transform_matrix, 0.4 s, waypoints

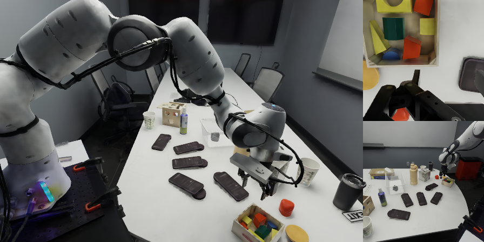R 626 -317 108, 0 -1 -100, -8 100 -1, 76. Camera 83 -608 653, 52 74 -43, 83 -56 3
matrix: -0.997 -0.082 0.004 0.626 -0.082 0.997 -0.009 -0.317 -0.003 -0.009 -1.000 0.108; gripper: 0.076

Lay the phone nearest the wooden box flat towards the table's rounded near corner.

matrix: -0.817 -0.572 0.070 0.639 -0.575 0.817 -0.030 -0.270 -0.040 -0.065 -0.997 0.104; gripper: 0.088
